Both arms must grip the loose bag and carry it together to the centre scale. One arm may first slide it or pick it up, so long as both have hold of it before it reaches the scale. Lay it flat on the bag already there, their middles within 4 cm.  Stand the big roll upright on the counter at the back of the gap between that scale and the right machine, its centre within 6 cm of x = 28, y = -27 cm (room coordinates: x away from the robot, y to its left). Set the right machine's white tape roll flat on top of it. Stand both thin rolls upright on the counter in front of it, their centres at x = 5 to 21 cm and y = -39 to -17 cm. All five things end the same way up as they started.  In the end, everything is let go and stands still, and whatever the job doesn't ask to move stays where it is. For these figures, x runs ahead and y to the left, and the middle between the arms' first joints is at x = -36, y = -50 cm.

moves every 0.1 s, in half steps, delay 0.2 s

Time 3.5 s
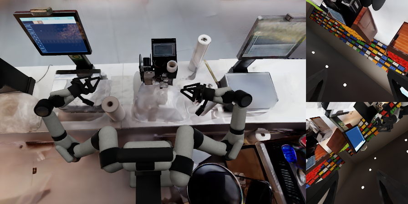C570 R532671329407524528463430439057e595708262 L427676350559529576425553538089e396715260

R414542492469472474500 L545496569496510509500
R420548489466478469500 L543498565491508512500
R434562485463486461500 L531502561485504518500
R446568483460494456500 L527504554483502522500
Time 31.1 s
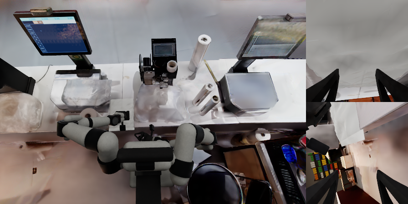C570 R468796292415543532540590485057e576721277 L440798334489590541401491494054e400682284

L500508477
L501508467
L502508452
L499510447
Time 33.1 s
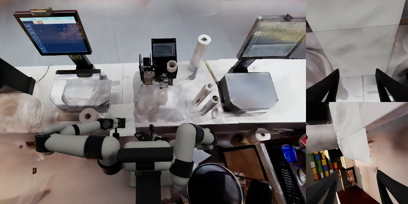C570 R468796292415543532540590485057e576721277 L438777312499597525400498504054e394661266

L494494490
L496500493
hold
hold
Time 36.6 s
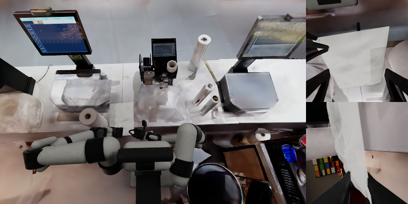C570 R454800300413540530538592488019e565729279 L432774293502598521400500508081e394654251

R515506498501502502490 L401506481519516510500
R515492498503502510490 L403508489522518510500
R512478497505502516490 L411510490521522508500
R512460497507502524484 L417514493521530504500
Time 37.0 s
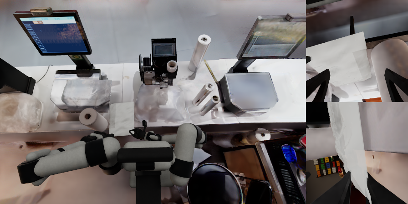C570 R454799301412537530535593489017e566728279 L416775289500594533402493519081e395650241

R511448496509500532487 L422518493520536502500
R521440497508500530491 L429522490517538502500
R522426499510500529494 L441524498518540499500
R529414502511500531495e543474479 L443526505518542499500
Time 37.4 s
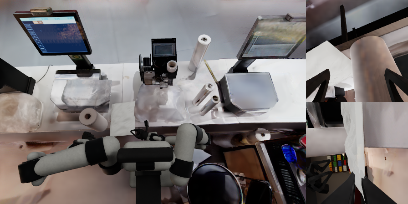C570 R458792300408521532520598493006e570726277 L397777289505587548408485537081e395652243

R539414503512500532495e547468477 L447530508519544501500
R567436507508500521495 L461532528516544495500
R582454498504496511495 L471534545513542490500
R600464504504498507495 L482538552510540485500
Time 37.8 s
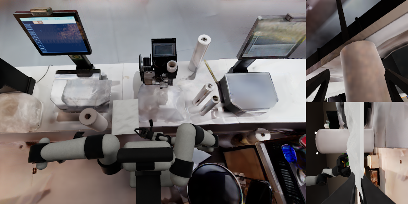C570 R466780300406504533504600498005e579719274 L383781290519580557422477558081e393662256

R606470510503500505495 L487544545508540486500
R609476508503498505496 L506542534506528487500
R608474506503498505495e539436475 L525538523503516489500
R599476507503498505496e532446475 L533530513501510490500
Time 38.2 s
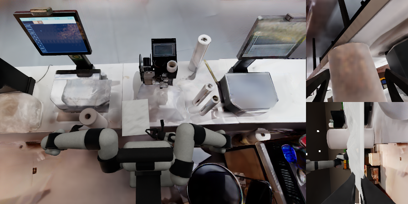C570 R488777299405503531503600498005e589706271 L376787302539573556439475575081e393682268

R591478500503498505496 L526520517503508494500e517538518
R567482488501496506496 L519510512502504496500e515526514
R556482500504496507496 L518508508501504497500
R536482507506496506496 L511500510
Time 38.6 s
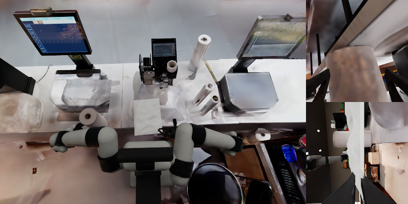C570 R509775299405504530503600497005e595694268 L381792305546570554442477578081e396691272

R520482507506498506496 L503500505
R502482503504498507496
R492484502504498507496
R489484504504498507496 L504500500
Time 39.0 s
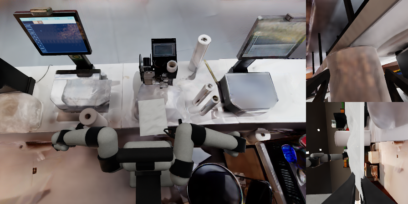C570 R517775299404504529503600498005e596691267 L382792306547570554443478579081e397693273

R489484504504498507496 L504500500
R490484506504498507496
R489484504504498507496
R490488503503498505496
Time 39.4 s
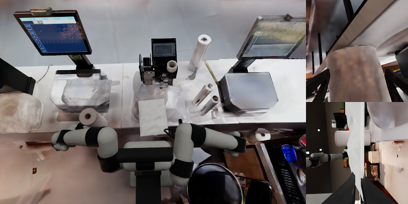C570 R517775299404503529503600497005e596691267 L382792306548569554443478579081e397693273

R494492501
R497494502
R497496502
hold
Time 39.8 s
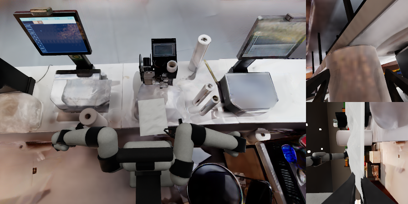C570 R517774299404502529501600499005e596691267 L382792306548569554443477579081e397693273

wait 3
L503500501
L504500502
L508500507
L514500508
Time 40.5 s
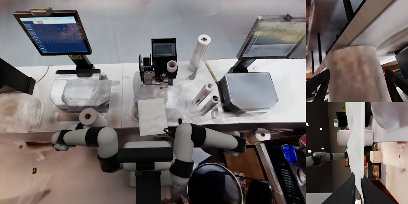C570 R517774300404501529501600499005e596691267 L382792306548569554443477579081e397693273

L519500512
L521500513499500498500
L528500509495500496500
L537498508493502492500
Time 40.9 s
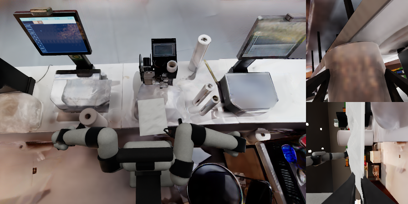C570 R517774300404501529501600499005e596691267 L385792308548569555443477579081e397691274

L550498510492502491500
L556498509493504488500
L555500507493504488500
L553502504492502491500
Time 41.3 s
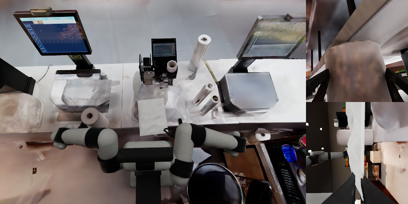C570 R517774300404501529501600499005e596691267 L390792309549570552441482579082e397687275

L554502501492502491500
L557500502492502491500
L557500502492500491500
L556500500493500492500
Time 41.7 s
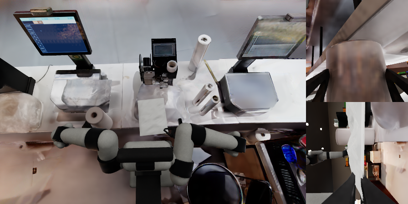C570 R517774300404501529501600499005e596691267 L397792310551570550440488579082e397684276

L554500501495498491500e494484494
L554500501495496491500e493486492
L551500500496494493500
L549500501495494496500
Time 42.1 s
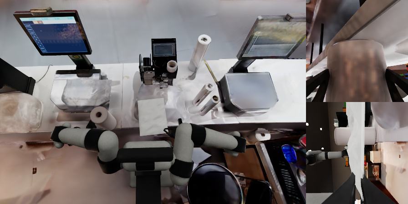C570 R517774300404501529501600499005e596691267 L404792310552570549437493577083e396681276

L551498505497492495500
L552498506497492495500
L550498510497490495500
L548496511498490497500e495490491
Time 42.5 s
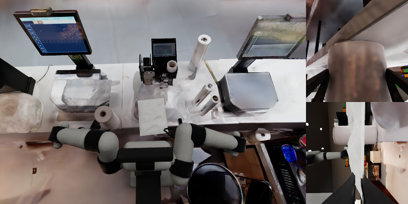C570 R517774300404501529501600499005e596691267 L412792311550570551432495573083e396678275

L548496514501488497500e493490488
L546496515503486498500
L544496516503484501500
L546496519503486501500
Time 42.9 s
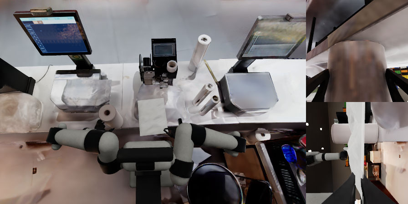C570 R517774300404501529501600499005e596691267 L419792312545570555425496566083e395676273

L547496521502486499500
L545496522502484499500
L547494528504484500500
L545494529505484501500e498504501
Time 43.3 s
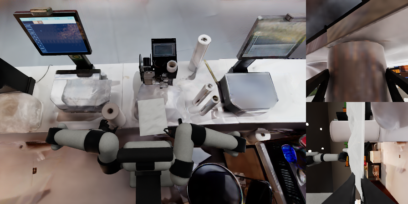C570 R517774300404501529501600499005e596691267 L424792314536571561417494556083e395675273

L541494534506484503500e498506501
L536492537506482503500
L531494537506482506500
L532492544507480505500
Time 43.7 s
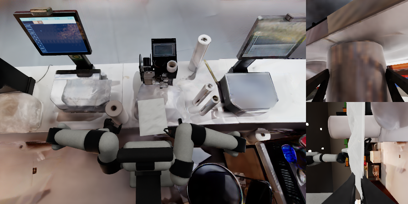C570 R517774300404501529501600499005e596691267 L430792318525570567411490545083e395676274

L534490547509480504500
L532492546507480505500
L528492544508480507500
L526492545508480507500
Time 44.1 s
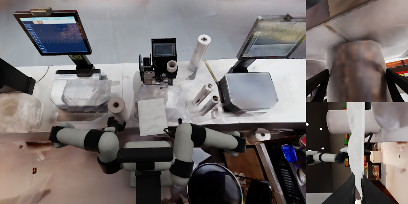C570 R517774300404501529501600499005e596691267 L435792323512569572406484531083e396678276

L523492544506484503500
L518492543504488500500
L513492539503492498500
L510492533503494498500
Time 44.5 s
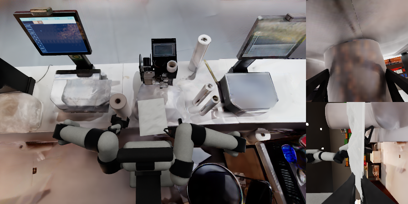C570 R517774300404501529501600499005e596691267 L438792329500566575404480518083e398681279

L507492528
L505492525
L506492522
L505492520
